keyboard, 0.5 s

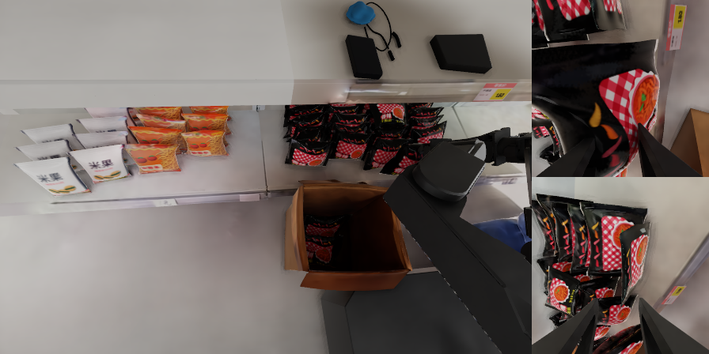R 739 635 387, -20 85 49, 34 53 -78, 40. L 559 653 342, -3 93 38, 4 38 -92, 34. Camera 820, 9 93 37, 100 -10 0

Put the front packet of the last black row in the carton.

L> a1 r1 x4
